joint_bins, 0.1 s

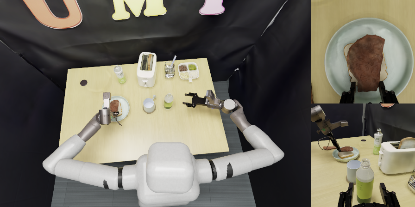R joints 41 78 -62 -99 67 -13 46, 426 -179 217, 34 92 -20, 94 -34 0, 53. L joints -72 74 89 -114 -127 37 53, 419 321 68, 38 0 -93, 0 -100 0, 46. Camera 29 38 1234, 35 -2 -94, -8 -100 -1

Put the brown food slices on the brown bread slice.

128 128 128 128 128 128 128 198 130 127 129 129 130 126 127 6
